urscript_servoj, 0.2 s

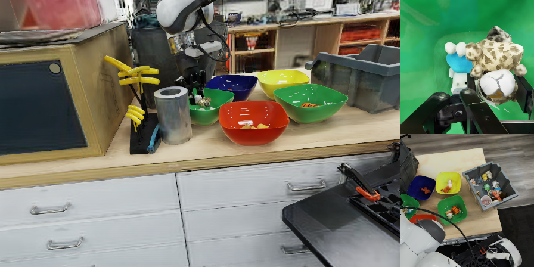R joints 19 59 5 -58 -5 103 -3, 665 267 81, -22 -10 -97, -44 90 1, 42. Camera -100 578 397, 81 -33 -48, -41 -91 -8
servoj([0.3283, 1.0263, 0.0960, -1.0048, -0.0901, 1.7979, -0.0562])
rq_move(132)

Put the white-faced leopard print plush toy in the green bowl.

servoj([0.3394, 1.0828, 0.0910, -0.9511, -0.0988, 1.8180, -0.0483])
rq_move(246)
